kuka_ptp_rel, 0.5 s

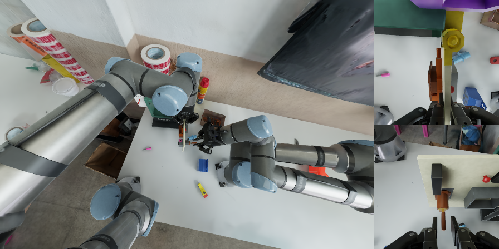R joints -22 -30 -153 -51 98 -12, 187 -101 197, 10 59 -80, 99 -14 1, 23. L joints -122 -89 -101 -93 85 -22, 274 -49 237, -24 4 -97, -15 -99 0, 8. Camera 69 6 762, 37 -13 -92, -15 -99 7

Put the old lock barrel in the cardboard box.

R: PTP_REL {A1 0.37, A2 -1.19, A3 -0.77, A4 2.01, A5 -0.16, A6 0.22}
R: GRIP(21.6)
L: GRIP(0.0)
